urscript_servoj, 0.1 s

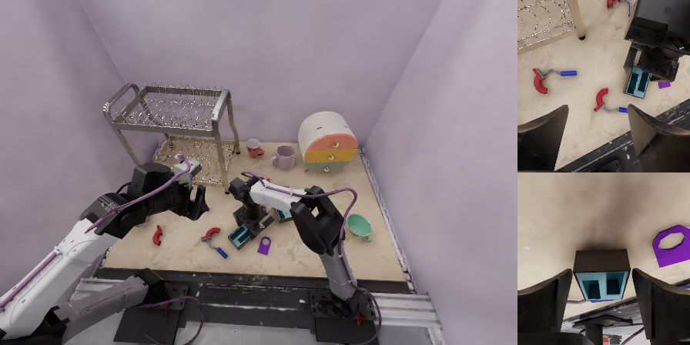R joints 48 123 92 -60 0 93, 240 20 29, -2 -1 -100, -70 -71 2, 78. L joints -28 55 62 -48 0 -3, 233 173 245, 66 -36 -66, -45 -89 4, 77. Camera -91 -47 801, 63 4 -78, 4 -100 -1
servoj([0.8391, 2.1394, 1.6039, -1.0529, -0.0033, 1.6214]) # right
rq_move(32) # right
servoj([-0.4970, 0.9612, 1.0906, -0.8408, 0.0074, -0.0551]) # left
rq_move(34) # left

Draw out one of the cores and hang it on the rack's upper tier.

servoj([0.8391, 2.1234, 1.6328, -1.0898, -0.0019, 1.6213]) # right
rq_move(31) # right
servoj([-0.5928, 0.9976, 1.0214, -0.8735, -0.1487, -0.3258]) # left
rq_move(141) # left
